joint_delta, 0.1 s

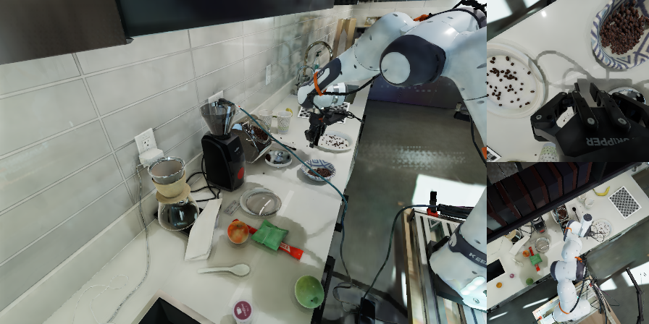R joints -17 40 -29 -99 24 132 -31, 498 -444 79, 0 0 -100, 43 90 0, 28. Camera 348 574 640, 39 -74 -55, -90 -44 -3

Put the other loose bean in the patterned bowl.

R460574504620518449548500
